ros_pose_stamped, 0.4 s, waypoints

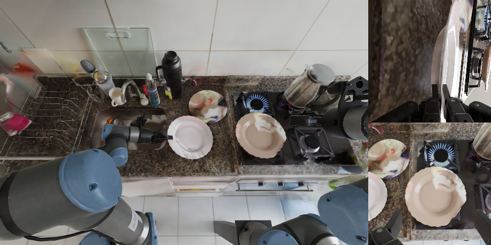R 370 -372 424, 50 1 -87, -1 -100 -1, 88. L 458 78 63, 12 -86 -50, 7 -50 87, 6. Camera 114 6 915, 45 0 -89, 0 -100 0
right_pose: {position: {x: 0.3704, y: -0.3715, z: 0.4244}, orientation: {x: -0.966, y: 0.008, z: -0.259, w: 0.005}}
right_gripper: {position: 0.0876}
left_pose: {position: {x: 0.4577, y: 0.0780, z: 0.0633}, orientation: {x: 0.864, y: 0.059, z: 0.035, w: 0.498}}
left_gripper: {position: 0.0062}

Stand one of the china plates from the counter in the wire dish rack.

left_pose: {position: {x: 0.4577, y: 0.0830, z: 0.0883}, orientation: {x: 0.864, y: 0.061, z: 0.033, w: 0.499}}
left_gripper: {position: 0.0000}
